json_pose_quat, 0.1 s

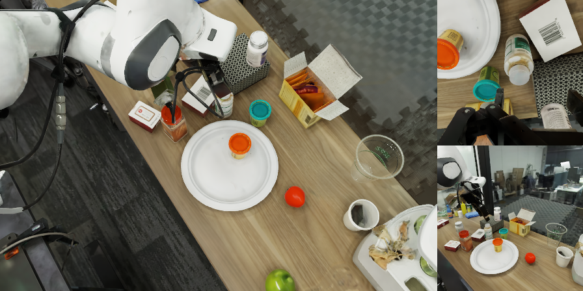R 712 161 135, 33 -7 -94, 20 98 0, 68. Camera 468 -210 833, 20 32 -93, 84 -54 0
{"arm": {"position": [0.712, 0.161, 0.135], "rotation": [0.172, 0.101, 0.980, -0.020], "gripper": 0.068}}

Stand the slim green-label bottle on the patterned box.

{"arm": {"position": [0.695, 0.155, 0.139], "rotation": [0.173, 0.101, 0.980, -0.020]}}
